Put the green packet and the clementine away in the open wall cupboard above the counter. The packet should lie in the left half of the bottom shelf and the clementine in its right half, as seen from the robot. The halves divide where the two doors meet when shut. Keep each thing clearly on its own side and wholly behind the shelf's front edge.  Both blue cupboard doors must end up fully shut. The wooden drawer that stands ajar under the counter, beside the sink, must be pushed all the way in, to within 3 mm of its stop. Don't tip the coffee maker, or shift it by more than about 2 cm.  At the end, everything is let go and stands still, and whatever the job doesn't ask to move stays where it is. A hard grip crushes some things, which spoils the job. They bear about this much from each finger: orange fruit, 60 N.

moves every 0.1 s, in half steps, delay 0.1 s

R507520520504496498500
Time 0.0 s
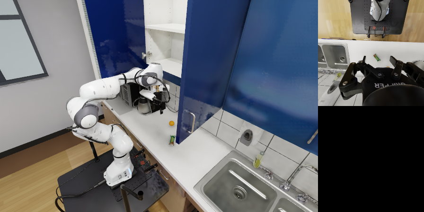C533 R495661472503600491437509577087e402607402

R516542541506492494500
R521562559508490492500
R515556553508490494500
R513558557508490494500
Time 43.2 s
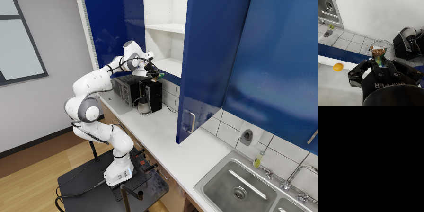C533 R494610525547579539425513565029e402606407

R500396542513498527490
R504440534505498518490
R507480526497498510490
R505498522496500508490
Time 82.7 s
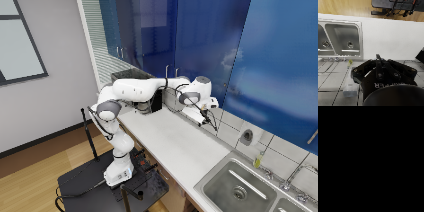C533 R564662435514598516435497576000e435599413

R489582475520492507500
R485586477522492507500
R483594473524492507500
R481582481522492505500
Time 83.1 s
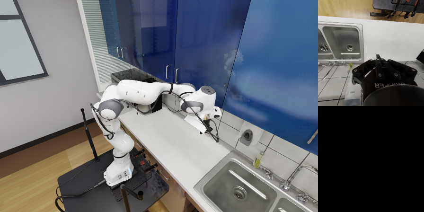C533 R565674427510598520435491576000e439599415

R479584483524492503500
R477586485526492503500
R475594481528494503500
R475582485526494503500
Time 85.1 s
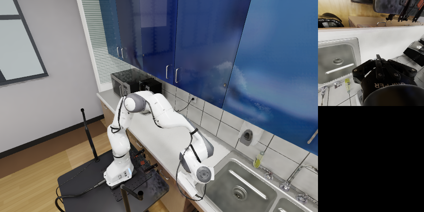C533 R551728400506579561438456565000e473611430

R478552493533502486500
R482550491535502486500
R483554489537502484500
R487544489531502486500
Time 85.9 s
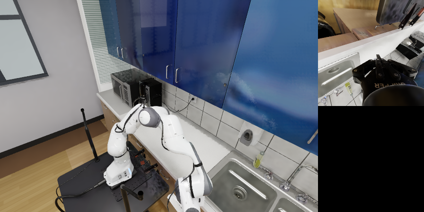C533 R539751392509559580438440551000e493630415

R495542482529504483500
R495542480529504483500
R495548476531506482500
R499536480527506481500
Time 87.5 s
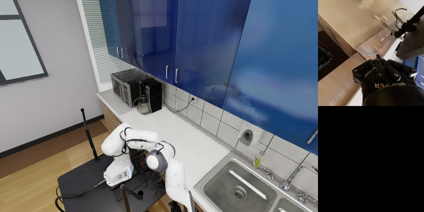C533 R527796389513531594438429532000e500675387

R525548519499506486500
R531550528499506486500
R534556536497506488500
R533536526497506488500
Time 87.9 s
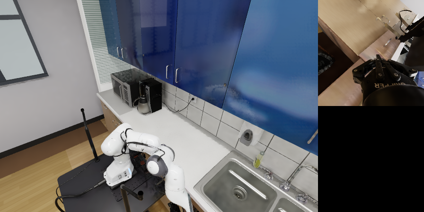C533 R527806395513530594437429532000e500682387

R542516538497504488500
R552496547497504488500
R557486555495504488500
R550482547495504490500
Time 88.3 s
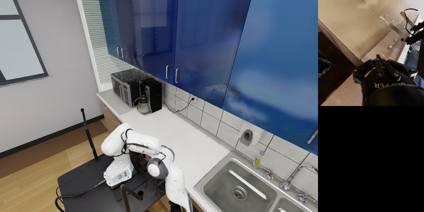C533 R530811402514529595436429531000e501686389

R548478541494504492500
R546474532494506492500
R541472520494508494500
R539470516494508494500
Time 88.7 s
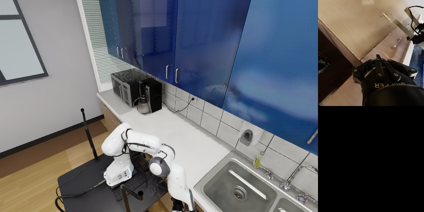C533 R534812407513529595435430530000e502686391

R539468514494508496500
R541468512496508496500
R538468510496508496500
R536468510496506498500
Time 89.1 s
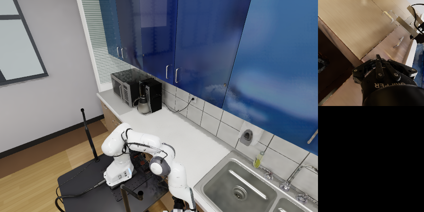C533 R537812410514529595434431531000e503686392

R538468510494506498500
R540470510494506498500
R543468512494506496500
R543468512496506496500
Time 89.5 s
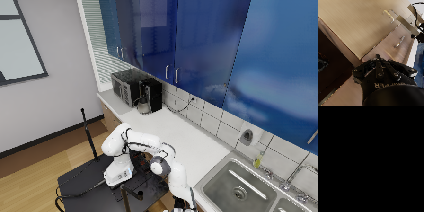C533 R537812410513529595434431531000e503685393

R541468512496508496500
R540468510496508496500
R538468508496508496500
R536468508496508496500
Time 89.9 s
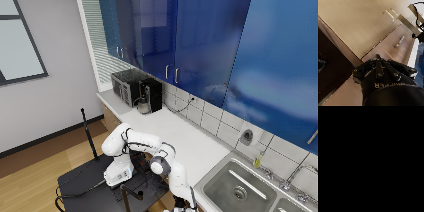C533 R538812411513530595434431531000e503685393

R536468508496508496500
R532468508496506498500
R522472507
R510478505
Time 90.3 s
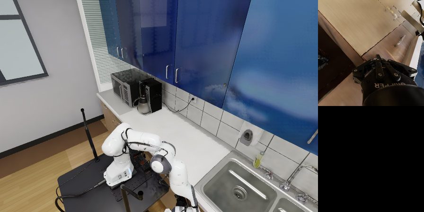C533 R541811411515532594434433534000e504683394

R510480507
R508484506
R508486506
R508488508
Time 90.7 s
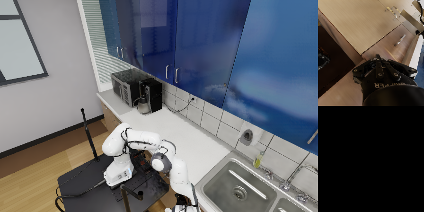C533 R541810411516533593435433535000e504681395

R508488508
R508488508
R508490508
R508490508
R508490508
R508490508
R508490508
R508490508
R493490486
R478490465
R478490465
R469492448
R459496438
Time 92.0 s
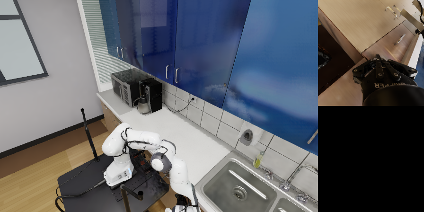C533 R542808409517533593435433536000e504680394

R453500433
R457502444
R459504450504494498540
R460508456504492500540
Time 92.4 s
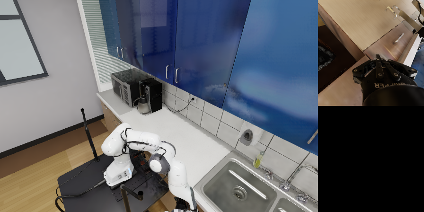C533 R541807402521532592436433538003e502680391

R458510460504490500540
R458512460504488500540
R456514462504488500540
R456516462504488502540
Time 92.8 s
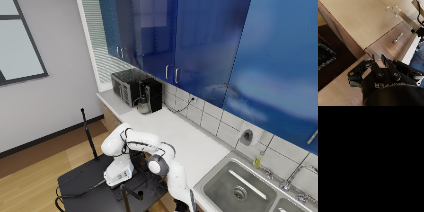C533 R541806399522532592435434538041e501680389

R454518462504488502540
R454520466504488502537
R455520472504490502527
R457520478504490504518
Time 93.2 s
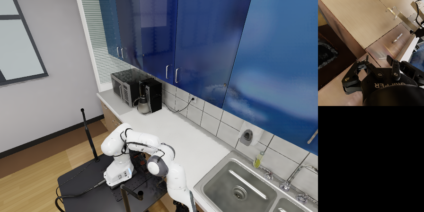C533 R540806396522532592435434538078e501681388

R457520482504488504509
R457518482504488504500
R459518482504488504500
R467518482504492502500
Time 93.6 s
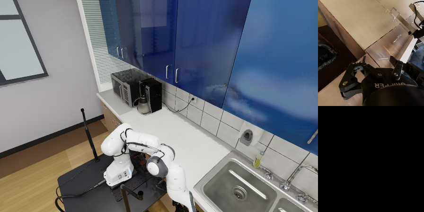C533 R537807395519532593435433536087e500682387

R481512487
R492506492
hold
R506498500
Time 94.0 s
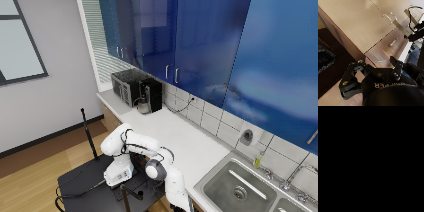C533 R534809393517530594435432534087e499685385

R506496502
R502496504
R500498506
R498498506
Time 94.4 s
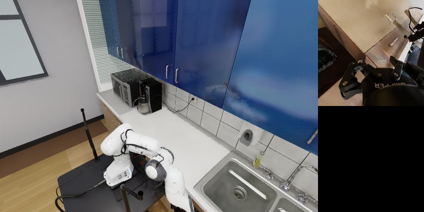C533 R535809394516530594434433533087e499686385

R498498506
R498498504
R498498504
R498498502
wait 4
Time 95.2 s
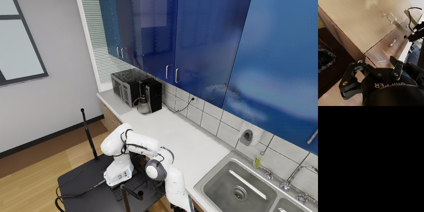C533 R535809394516530594434432533087e499685385

hold
hold
hold
hold
hold
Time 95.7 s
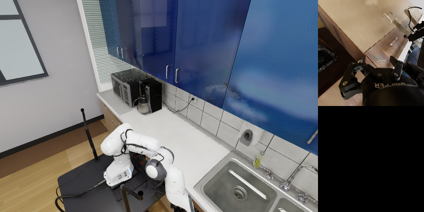C533 R535808394517530594434432534087e499685385

R500504500
hold
hold
hold
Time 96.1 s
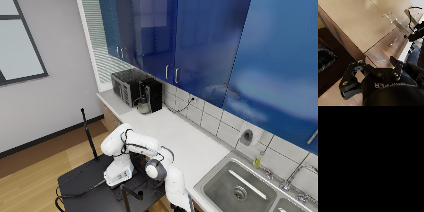C533 R535808394517531594435432534087e499685385

hold
hold
hold
hold
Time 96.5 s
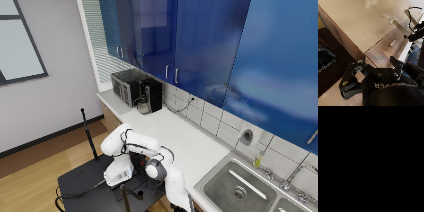C533 R535808394517531594435432534087e499685385

hold
hold
hold
hold
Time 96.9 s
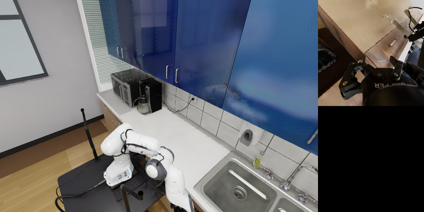C533 R535808394517531594435432534087e499685385

hold
hold
hold
hold
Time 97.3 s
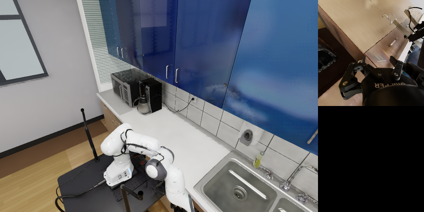C533 R535808394517531594435432534087e499685385

done
